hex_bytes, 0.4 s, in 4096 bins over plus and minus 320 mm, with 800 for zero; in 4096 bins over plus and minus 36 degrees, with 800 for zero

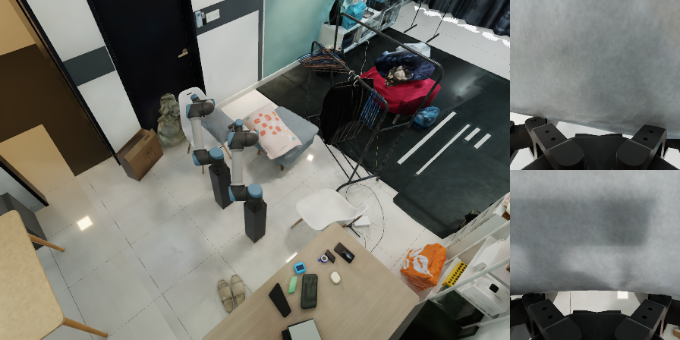R -206 2153 2007, -21 95 24, 75 1 66, 85. L -492 2184 2321, 43 89 -12, -66 22 -72, 85. Camera 2728, 0 80 60, 100 0 0

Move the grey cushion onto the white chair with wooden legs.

7C68397A67F27EA84700486078080D7D582A840015
